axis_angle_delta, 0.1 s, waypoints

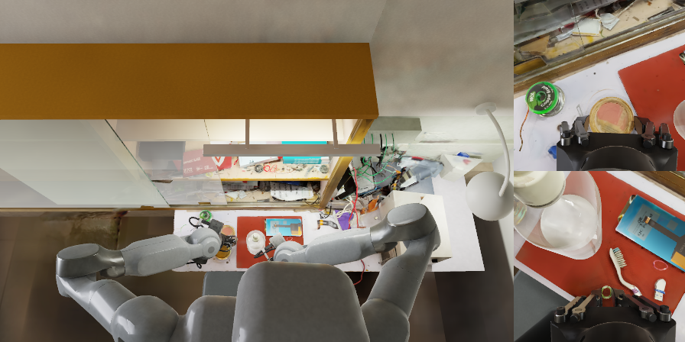R 271 -47 18, 14 10 -99, 58 -82 -1, 16. L 356 147 13, 36 -13 -92, -34 -94 0, 67. Camera 39 10 1448, 37 2 -93, 5 -100 0

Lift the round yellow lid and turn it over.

right position: 0.1 0.1 0.0; rotation: 0.36 -0.91 -0.23 0.3; gripper: 3.1
left position: -0.1 0.0 -0.1; rotation: 0.46 0.86 -0.21 1.0; gripper: 6.2
